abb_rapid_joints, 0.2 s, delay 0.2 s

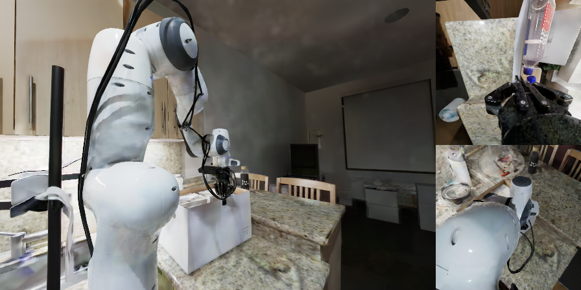R joints 6 0 16 -136 -1 136 29, 457 180 248, -2 -2 -100, 8 100 -3, 4. Camera -84 -341 502, 70 71 3, 71 -70 -4
MoveAbsJ [6.3,0.2,15.5,-136.3,-1.5,135.8,29.0], vmax, fine, tool0;
g_MoveTo 4.0;

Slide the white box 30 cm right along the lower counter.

MoveAbsJ [5.2,-3.1,14.1,-137.7,-0.4,135.2,25.0], vmax, fine, tool0;
g_MoveTo 0.0;
